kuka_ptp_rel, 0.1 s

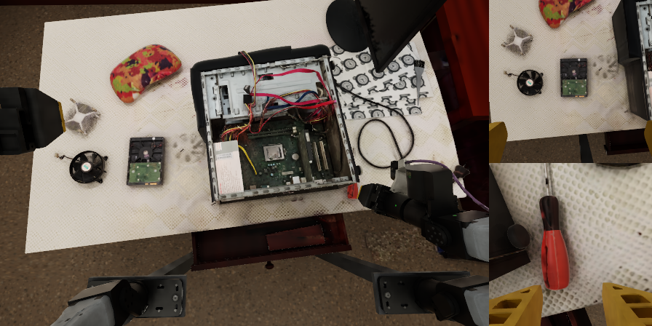R joints 10 91 13 10 -4 27, 218 -258 63, 36 14 -92, -24 -94 -23, 37. L joints 13 78 99 -84 5 11, 277 360 432, 45 2 -89, 2 -100 -1, 93. Camera 150 78 706, 24 -1 -97, -1 -100 0

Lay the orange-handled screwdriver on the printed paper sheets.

R: PTP_REL {A1 1.49, A2 0.85, A3 -0.90, A4 2.76, A5 1.26, A6 0.82}
R: GRIP(38.4)
